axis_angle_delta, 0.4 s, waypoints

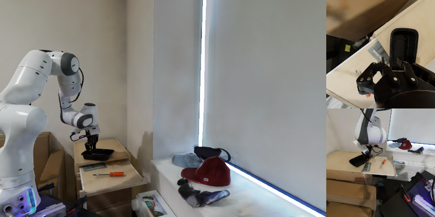R 585 238 95, 21 22 -95, 93 26 27, 50. Camera -376 -806 558, 88 45 -12, 46 -89 1

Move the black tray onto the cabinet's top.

position: 2.5 1.3 -5.7; rotation: 0.11 -0.94 -0.31 1.4; gripper: 5.0
